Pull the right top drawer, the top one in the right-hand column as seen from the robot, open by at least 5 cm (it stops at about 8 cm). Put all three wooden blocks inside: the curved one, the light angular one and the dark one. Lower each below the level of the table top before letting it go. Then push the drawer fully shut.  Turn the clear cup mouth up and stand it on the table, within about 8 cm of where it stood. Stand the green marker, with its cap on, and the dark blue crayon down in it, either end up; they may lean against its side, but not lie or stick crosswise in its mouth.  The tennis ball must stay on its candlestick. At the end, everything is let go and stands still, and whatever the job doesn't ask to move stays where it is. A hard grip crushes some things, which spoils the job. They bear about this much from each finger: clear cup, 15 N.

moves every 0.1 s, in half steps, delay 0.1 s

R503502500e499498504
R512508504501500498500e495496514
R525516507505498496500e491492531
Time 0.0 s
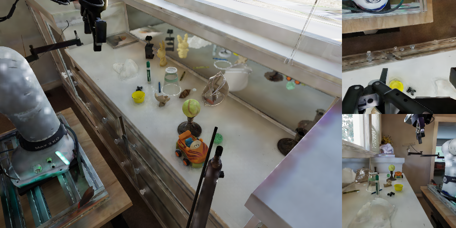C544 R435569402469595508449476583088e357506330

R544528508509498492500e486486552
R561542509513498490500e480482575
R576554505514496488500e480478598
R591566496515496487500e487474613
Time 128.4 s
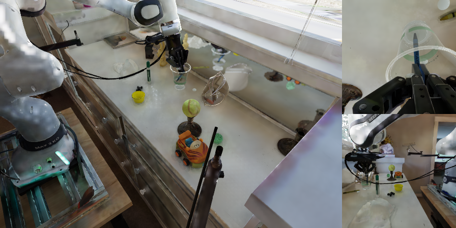C544 R508626453525593472565505576007e383534432

R503504510508500496514
R503504510508500496510
R500504507507500498510
R496504505
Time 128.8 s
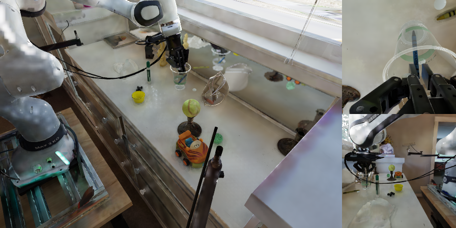C544 R509626453526593474566503575017e382534432

R495502504
R495500504
R493498502
R493498502
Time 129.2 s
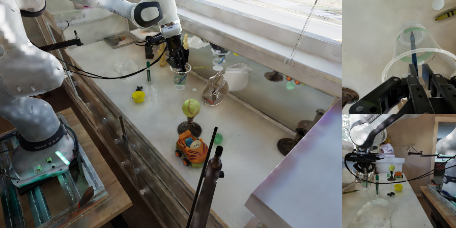C544 R509627454527593475566501575017e382534432

R494498501
R496498502
R497496500
R498496499
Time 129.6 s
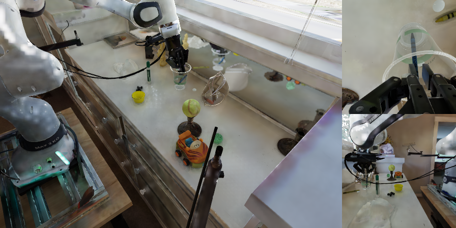C544 R509627454527593475565501576017e382534432

R498470499
R500442500
R498414499499500502509
R495398496498500503509
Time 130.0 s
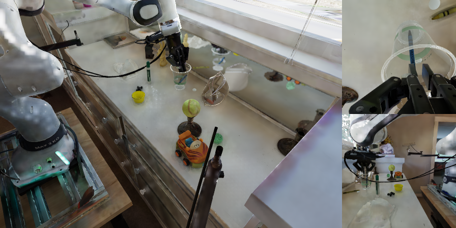C544 R509623454528593477565499576017e381532431

R494380495495500504534
R494370495495500504527
R494404495495500504525
R495442496495500504515
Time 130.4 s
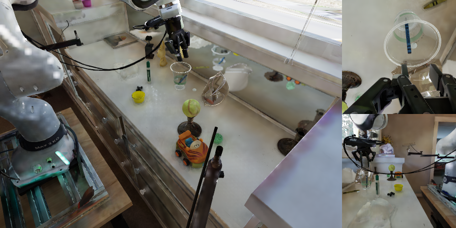C544 R509607455528594478565498576042e379527427

R495474494492500504505
R497490490490500503500
R499492492490500500500
R499490492490502500500
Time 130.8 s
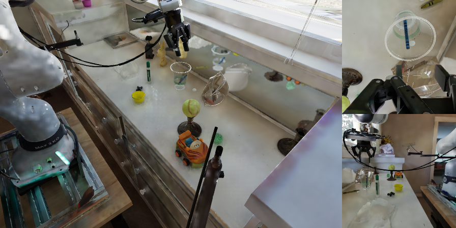C544 R509603455527594480565498576053e379524425

R502492494493502500500
R502492497494502498500
R505494496
R505496496
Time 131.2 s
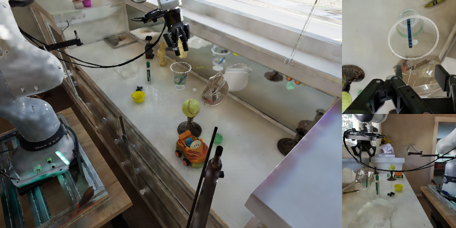C544 R508602454526594477564501577053e379524425

R505498496
R505500496
R505500496
R504502498
